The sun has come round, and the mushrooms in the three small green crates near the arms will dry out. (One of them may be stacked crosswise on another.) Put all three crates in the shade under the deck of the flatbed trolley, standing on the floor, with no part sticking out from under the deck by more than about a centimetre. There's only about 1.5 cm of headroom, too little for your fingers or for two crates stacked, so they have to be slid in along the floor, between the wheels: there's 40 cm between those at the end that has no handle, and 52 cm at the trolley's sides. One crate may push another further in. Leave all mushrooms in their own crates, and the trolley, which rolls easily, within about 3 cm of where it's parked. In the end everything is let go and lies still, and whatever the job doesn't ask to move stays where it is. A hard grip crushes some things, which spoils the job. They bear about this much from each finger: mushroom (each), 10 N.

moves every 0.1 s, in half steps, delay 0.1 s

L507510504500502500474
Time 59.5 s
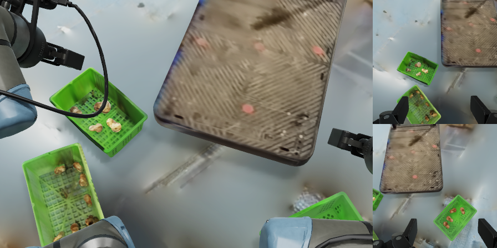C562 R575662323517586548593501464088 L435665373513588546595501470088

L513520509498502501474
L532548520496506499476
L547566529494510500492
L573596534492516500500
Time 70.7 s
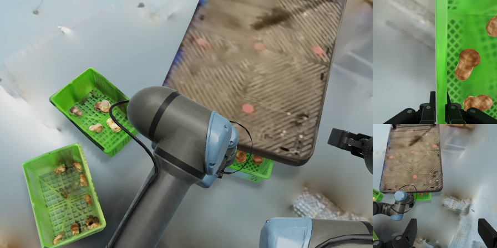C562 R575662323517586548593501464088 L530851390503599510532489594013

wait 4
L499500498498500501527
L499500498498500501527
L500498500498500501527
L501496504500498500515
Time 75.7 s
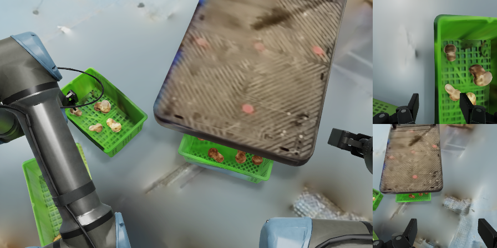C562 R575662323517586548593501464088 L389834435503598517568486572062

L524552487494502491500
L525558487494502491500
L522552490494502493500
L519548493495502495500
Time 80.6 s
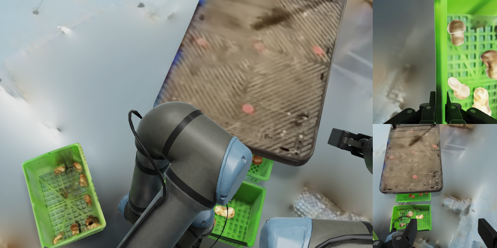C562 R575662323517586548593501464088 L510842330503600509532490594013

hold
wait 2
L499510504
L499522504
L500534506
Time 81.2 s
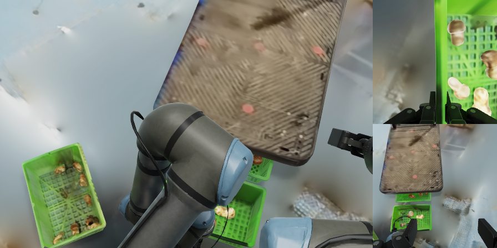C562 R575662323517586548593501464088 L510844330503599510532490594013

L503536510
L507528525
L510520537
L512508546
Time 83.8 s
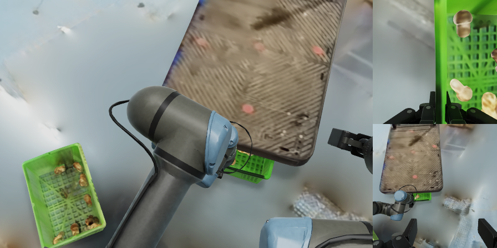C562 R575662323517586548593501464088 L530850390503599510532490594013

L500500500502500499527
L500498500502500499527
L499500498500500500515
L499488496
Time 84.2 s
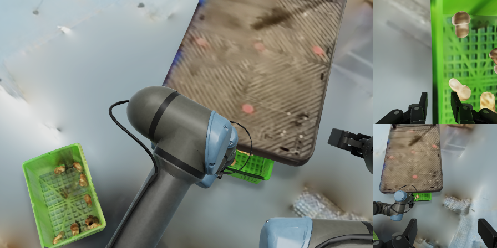C562 R575662323517586548593501464088 L530850390503599510532489594039

L499478498
L499446496
L498426494
L490418492
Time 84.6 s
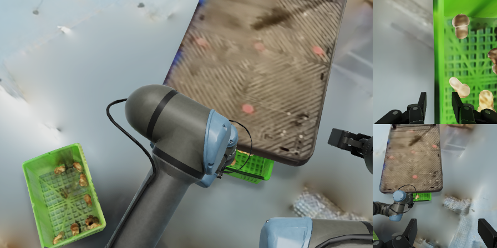C562 R575662323517586548593501464088 L529845389503599510532489594040

L482428494500502500500
L446444498498508501500
L415452500497514503500
L378468502497520503522
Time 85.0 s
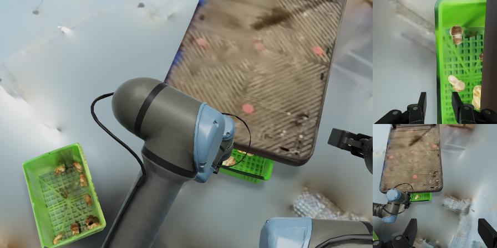C562 R575662323517586548593501464088 L523833388503600509534490593040

L364474503497522505522
L352486503495524505520
L354492502495524505507
L351500501495528505500
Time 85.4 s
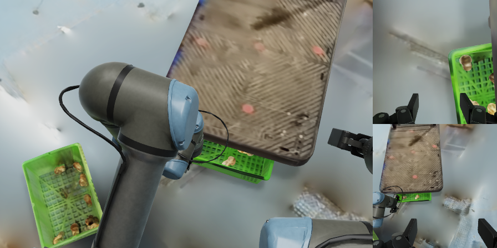C562 R575662323517586548593501464088 L498829388501600506547495588062

L351502501496528507500
L351504501496530509500
L351506501496530509500
L351508501496534509500
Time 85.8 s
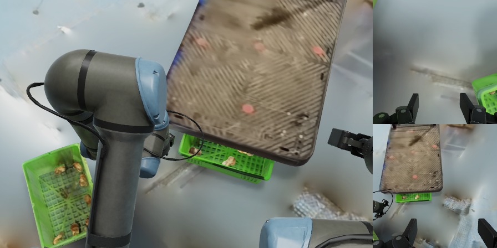C562 R575662323517586548593501464088 L471830387496600503563500578062

L351512499496534509500
L351512499497536511500
L350512497497536511500
L355510493497538511500
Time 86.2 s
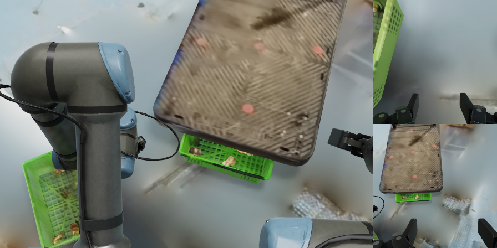C562 R575662323517586548593501464088 L444832387491600502578506562062

L361508485497536511500
L387504479499530511500
L406502473500524508500
L442500476502516506500
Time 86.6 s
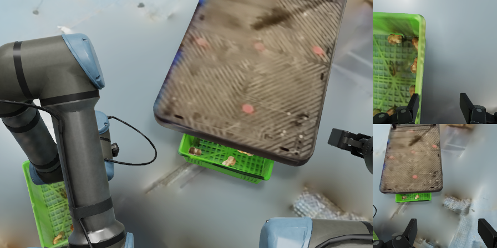C562 R575662323517586548593501464088 L420833385484599503589513544062

L460500482501510504500
L485498492
L493500496
hold
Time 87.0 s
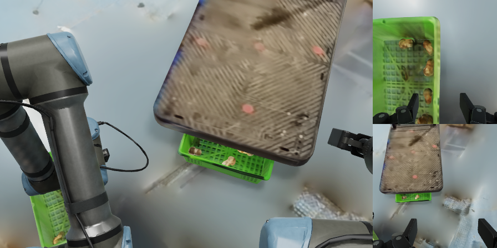C562 R575662323517586548593501464088 L414833382482598504591515539062

hold
L501506496498500499500
L500514492
L501536481493500498500
L502552475491500496500
L501558473489500497500
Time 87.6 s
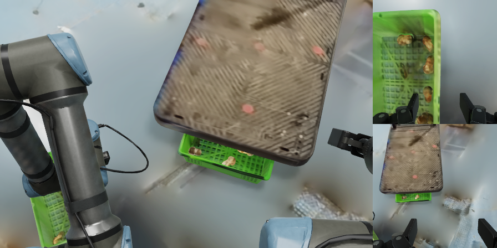C562 R575662323517586548593501464088 L414837379483599501591515538062

L500552475491500496500
L499548482493500498500
L498546484
L499538490498500499460
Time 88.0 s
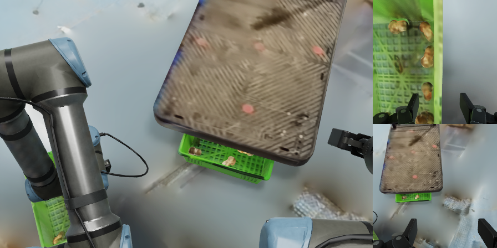C562 R575662323517586548593501464088 L414847375485599496591515538062

L498530492498500499460
L499514496498500499460
L499506498500500500460
L500500500500500500473
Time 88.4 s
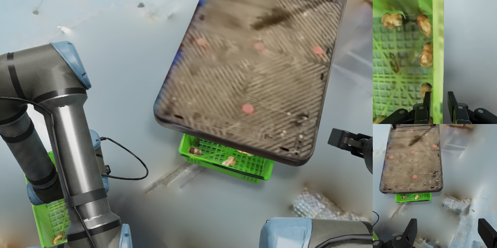C562 R575662323517586548593501464088 L414852374486599494591515537023

L501500502500500500482
L500500500500500500487
L500500500500500500487
L500500500500500500487
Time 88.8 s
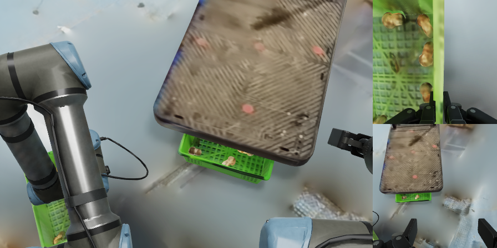C562 R575662323517586548593501464088 L414852374486599494591515537013

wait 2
L500488500
L500474500
L512458499500506500490
L527452499502514499490
L555446489502530499490
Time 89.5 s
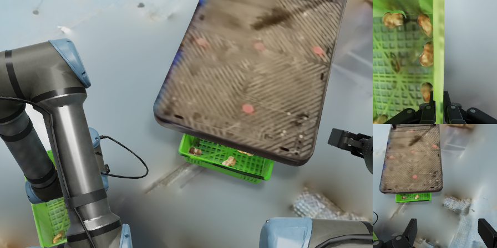C562 R575662323517586548593501464088 L415847373486599494592515536013

L574444484502540499490
L599438469500558500490
L610434462502566499490
L619426451501574498490
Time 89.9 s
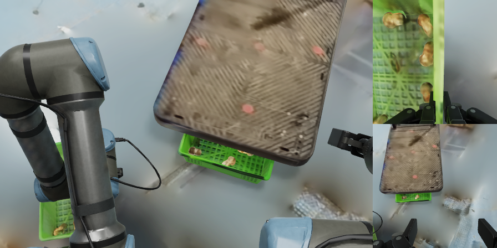C562 R575662323517586548593501464088 L429837369485599498599515509013

L621422449501574498490
L627424447499570498490
L629428449499566498490
L631436440499560498490
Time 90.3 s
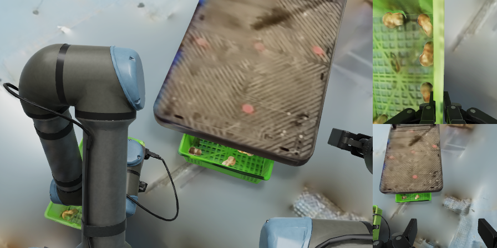C562 R575662323517586548593501464088 L452824359487599504592513464013

L631442432499558498490
L627454416499560498490
L621462410499562498490
L611476398499570498490
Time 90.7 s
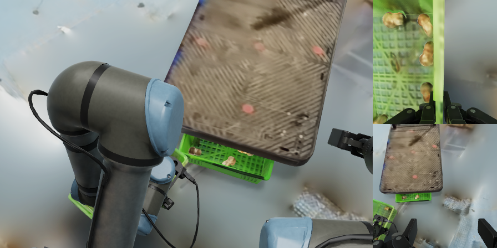C562 R575662323517586548593501464088 L475814346491599508573512432013

L604486395499574498490
L592506405499580498490
L582520418499580498490
L568550446500580500490
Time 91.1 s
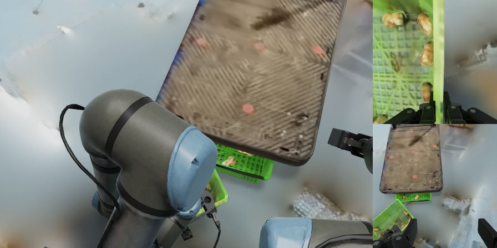C562 R575662323517586548593501464088 L493813328496599510534511406013

L563568466500578500490
L557592503500570500490
L550602526499562498490
L536602542499546498490
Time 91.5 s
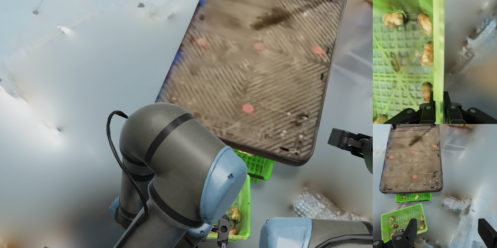C562 R575662323517586548593501464088 L505826323501599510487511401013

L524594541500532500490
L512566528500514500490
L506548515500506500490
L502520506
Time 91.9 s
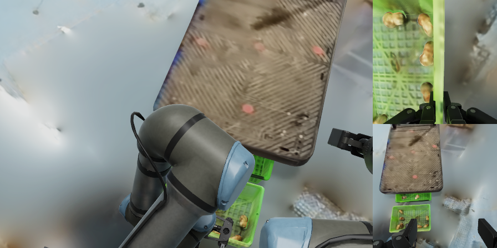C562 R575662323517586548593501464088 L509841329503599510469510406013

L501508504
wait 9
L502512501
L502524501
L503536505
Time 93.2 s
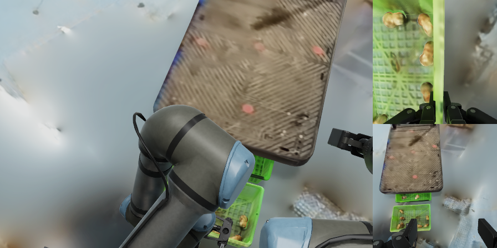C562 R575662323517586548593501464088 L509844330504599510469510406013

L502538508500502500490
L506530523
L511522532
L514510544
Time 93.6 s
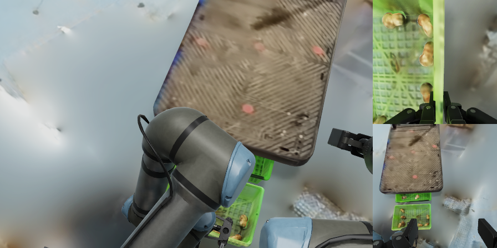C562 R575662323517586548593501464088 L510849333504599510468511406013

L514506546
L518502559
L525502570
L528500582
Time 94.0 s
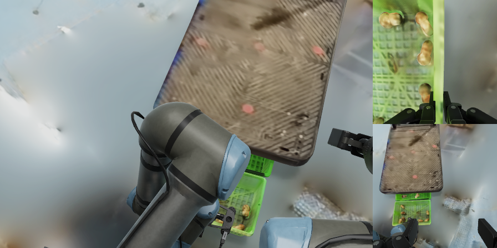C562 R575662323517586548593501464088 L513850342504599510468510406014

L529500585
L530500589
L531500591
L531500591
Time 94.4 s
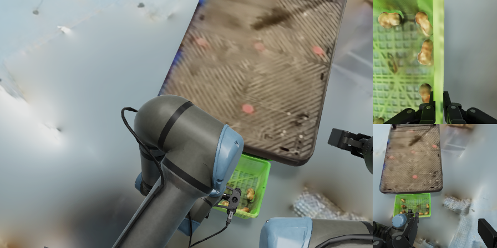C562 R575662323517586548593501464088 L518850358504599510468510406014

L531500591
L531500591
L530500589
L527502586
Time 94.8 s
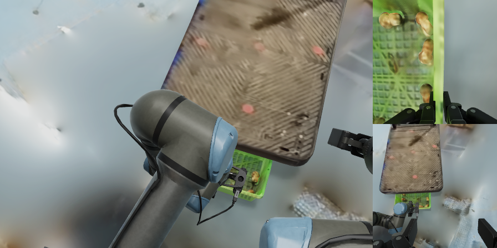C562 R575662323517586548593501464088 L524850375504599510468511406014

L527504584
L519504563
L514504544
L504504515
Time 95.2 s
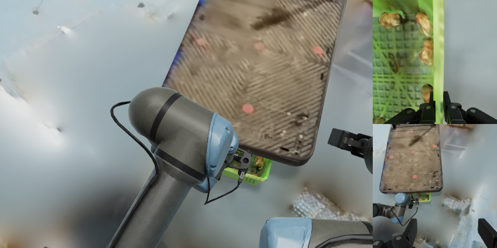C562 R575662323517586548593501464088 L529850388504599510468511406014

L502504506
L499504496
L499504496
L499504496
L499504498
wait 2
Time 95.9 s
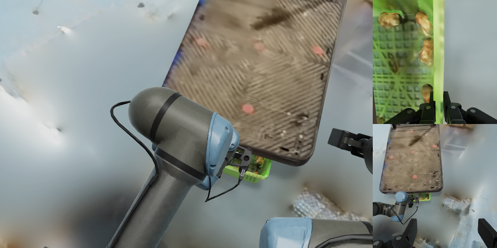C562 R575662323517586548593501464088 L529850390504599510468511406013

hold
hold
L500500500500500500527
L500498500500500500527
L500498500500500500527
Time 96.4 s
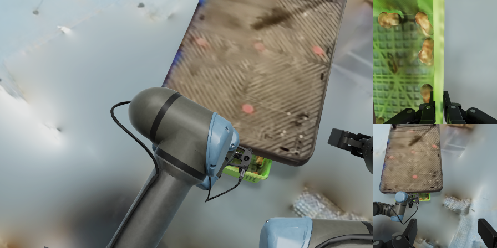C562 R575662323517586548593501464088 L529851390504599510468510406019

L500498500500500500515
L499486498
L498474494
L497450488500496500500
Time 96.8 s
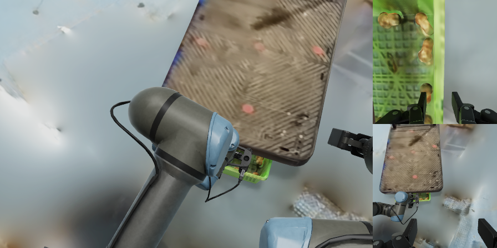C562 R575662323517586548593501464088 L529850389504599510468510406040

L494434485499494498500
L493446481498484492500
L494470477496474485500
L492496471493456475500
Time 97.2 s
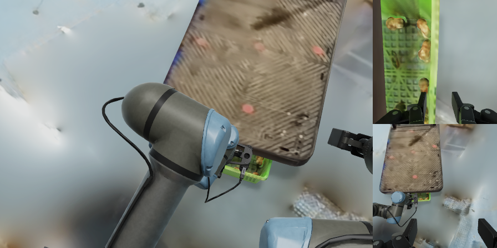C562 R575662323517586548593501464088 L528841386506599509474510404040

L489502466494446469500
L489510466496438462500
L489516466498436461500
L491524473502434460500
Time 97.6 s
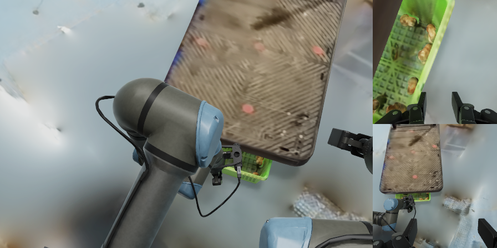C562 R575662323517586548593501464088 L526841380523597511510509401040

L492528479506432461500
L495536489512432461500
L497540495515432463500
L499546504520434466530
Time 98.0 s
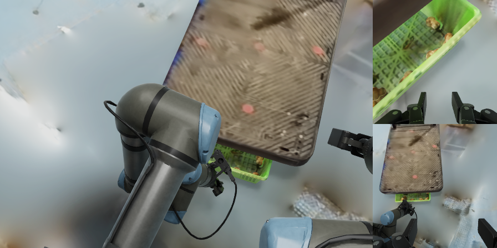C562 R575662323517586548593501464088 L525846377538588529552505415040

L503550510522434467530
L504554514527436470528
L502554514528436474515
L503544520526446481500
